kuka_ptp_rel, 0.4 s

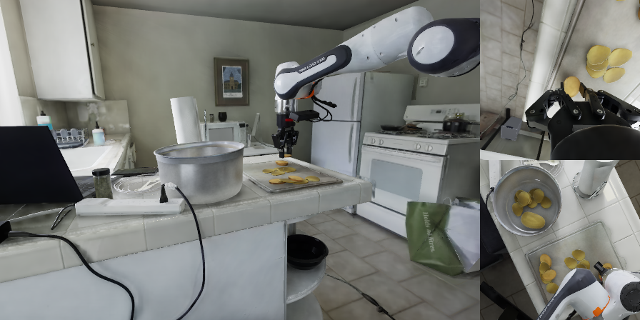R joints -10 45 0 -62 -3 110 -3, 758 -149 53, 3 -4 -100, 12 99 -3, 42. Camera 219 692 243, 67 -71 -21, -73 -68 -3

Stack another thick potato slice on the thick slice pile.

PTP_REL {A1 -0.14, A2 1.15, A3 0.18, A4 0.49, A5 -0.40, A6 1.13, A7 -1.47}
GRIP(32.1)
